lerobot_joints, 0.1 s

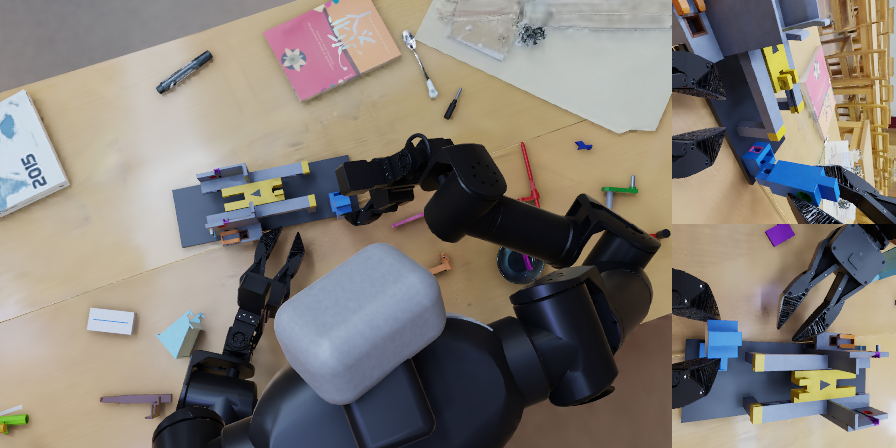R joints -10 -40 36 -133 21 59 71, 319 -81 102, 6 50 -86, 99 -11 1, 34. L joints 31 25 -21 -116 3 10 -10, 316 38 42, 69 -59 -42, -65 -76 0, 28. Camera 96 24 1403, 15 -6 -99, -35 -94 0
{"right_j1.pos": -9.5, "right_j2.pos": -39.8, "right_j3.pos": 35.9, "right_j4.pos": -133.5, "right_j5.pos": 21.3, "right_j6.pos": 59.0, "right_j7.pos": 70.9, "right_grip.pos": 37, "left_j1.pos": 31.1, "left_j2.pos": 24.5, "left_j3.pos": -21.2, "left_j4.pos": -116.4, "left_j5.pos": 2.5, "left_j6.pos": 9.6, "left_j7.pos": -9.5, "left_grip.pos": 30}

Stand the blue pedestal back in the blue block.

{"right_j1.pos": -12.9, "right_j2.pos": -37.1, "right_j3.pos": 35.7, "right_j4.pos": -129.7, "right_j5.pos": 23.1, "right_j6.pos": 60.8, "right_j7.pos": 73.3, "right_grip.pos": 0, "left_j1.pos": 31.1, "left_j2.pos": 24.5, "left_j3.pos": -21.2, "left_j4.pos": -116.4, "left_j5.pos": 2.5, "left_j6.pos": 9.6, "left_j7.pos": -9.5, "left_grip.pos": 33}
